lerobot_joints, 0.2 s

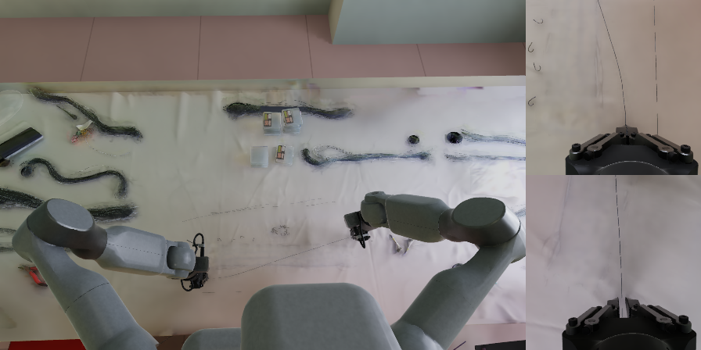R joints 39 43 -124 91 30 -13 -33, 411 -336 11, 0 0 -100, 97 25 0, 12. L joints -35 -52 126 -112 -56 24 1, 275 183 17, 0 -20 -98, -100 0 0, 0. Camera 58 22 1312, 42 -3 -91, -3 -100 2
{"right_j1.pos": 38.6, "right_j2.pos": 43.4, "right_j3.pos": -124.2, "right_j4.pos": 90.8, "right_j5.pos": 29.8, "right_j6.pos": -12.7, "right_j7.pos": -32.7, "right_grip.pos": 13, "left_j1.pos": -35.4, "left_j2.pos": -52.0, "left_j3.pos": 125.7, "left_j4.pos": -112.4, "left_j5.pos": -56.4, "left_j6.pos": 23.5, "left_j7.pos": 0.6, "left_grip.pos": 0}

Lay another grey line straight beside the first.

{"right_j1.pos": 38.1, "right_j2.pos": 43.5, "right_j3.pos": -124.1, "right_j4.pos": 90.6, "right_j5.pos": 29.8, "right_j6.pos": -12.7, "right_j7.pos": -32.5, "right_grip.pos": 14, "left_j1.pos": -35.4, "left_j2.pos": -52.0, "left_j3.pos": 125.7, "left_j4.pos": -112.4, "left_j5.pos": -56.4, "left_j6.pos": 23.5, "left_j7.pos": 0.6, "left_grip.pos": 0}
